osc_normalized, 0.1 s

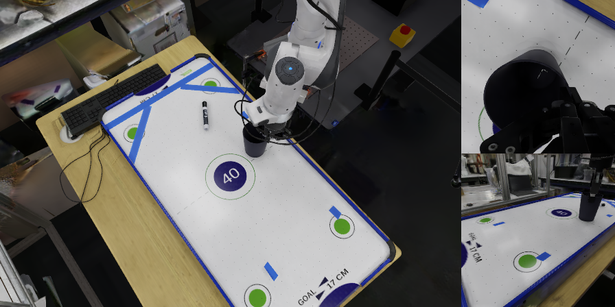R 455 248 196, 3 -7 -100, -40 91 -8, 4. Camera 898 602 1188, -28 -35 -89, -75 66 -2

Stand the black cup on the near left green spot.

[0.000, 0.002, 0.052, 0.000, -0.003, -0.001, 0.99]
